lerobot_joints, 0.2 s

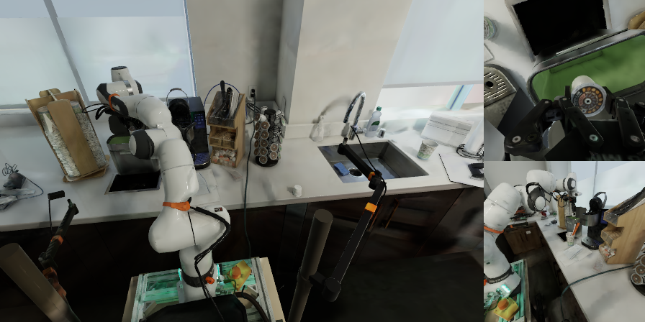R joints 13 47 24 -45 -17 96 50, 715 321 263, 9 8 -99, 35 93 10, 48. Camera -516 -86 915, 79 -12 -59, -15 -99 0
{"j1.pos": 12.5, "j2.pos": 46.7, "j3.pos": 24.0, "j4.pos": -45.1, "j5.pos": -16.5, "j6.pos": 96.4, "j7.pos": 49.6, "grip.pos": 55}

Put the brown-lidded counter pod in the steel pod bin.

{"j1.pos": 10.9, "j2.pos": 46.4, "j3.pos": 23.7, "j4.pos": -54.6, "j5.pos": -16.3, "j6.pos": 105.9, "j7.pos": 50.4, "grip.pos": 9}
